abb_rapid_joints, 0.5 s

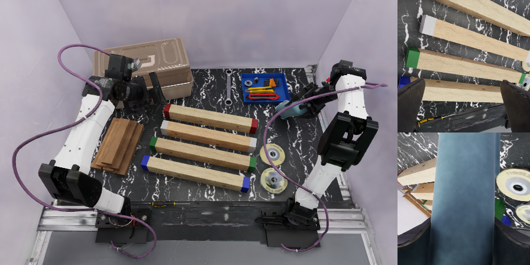R joints -20 111 101 -74 -31 30, 375 -333 177, 26 44 -86, -67 -56 -49, 54. L joints -13 84 92 -61 11 -28, 326 185 272, 54 -31 -79, 9 -90 42, 91. Camera -179 11 947, 51 2 -86, 1 -100 -2
T_ROB_R: MoveAbsJ [-19.7,111.3,101.4,-73.5,-30.5,30.4], vmax, fine, tool0;
T_ROB_R: g_MoveTo 54.3;
T_ROB_L: MoveAbsJ [-12.6,83.5,91.5,-61.1,10.7,-28.4], vmax, fine, tool0;
T_ROB_L: g_MoveTo 91.4;

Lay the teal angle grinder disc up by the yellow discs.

T_ROB_R: MoveAbsJ [-20.5,111.8,100.1,-76.8,-25.6,30.9], vmax, fine, tool0;
T_ROB_R: g_MoveTo 14.6;
T_ROB_L: MoveAbsJ [-10.1,72.3,78.4,-52.1,8.1,-5.4], vmax, fine, tool0;
T_ROB_L: g_MoveTo 91.0;
